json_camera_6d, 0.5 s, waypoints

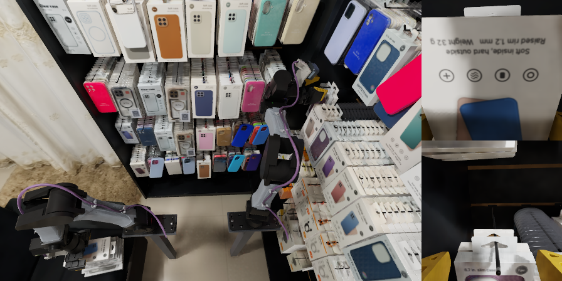R 396 -200 752, 99 -12 -2, 9 80 -59, 66. L -535 472 885, -7 64 76, -18 -76 62, 87. Camera 1192, 2 -60 -80
{"right": {"position": [0.396, -0.200, 0.752], "rotation": [-0.084, -0.581, -0.810, 0.091, 0.805, -0.586], "gripper": 0.066}, "left": {"position": [-0.535, 0.472, 0.885], "rotation": [-0.980, 0.094, -0.174, -0.183, -0.761, 0.622], "gripper": 0.087}}

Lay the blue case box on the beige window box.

{"right": {"position": [0.396, -0.200, 0.752], "rotation": [-0.084, -0.580, -0.811, 0.093, 0.805, -0.586], "gripper": 0.066}, "left": {"position": [-0.534, 0.474, 0.894], "rotation": [-0.982, 0.108, -0.156, -0.182, -0.766, 0.616], "gripper": 0.084}}
